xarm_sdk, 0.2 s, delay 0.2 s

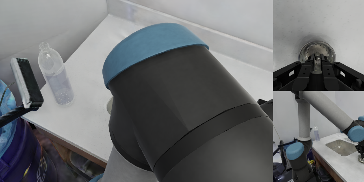R 441 -189 43, 0 0 -100, 0 -100 0, 12. Camera 7 14 818, 52 23 -82, 41 -91 1
arm.set_servo_cartesian([440.7, -189.4, 43.3, 179.8, 0.0, 0.3])
arm.set_gripper_position(118)

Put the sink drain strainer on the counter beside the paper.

arm.set_servo_cartesian([439.4, -189.9, 39.5, 179.8, 0.0, 0.2])
arm.set_gripper_position(280)
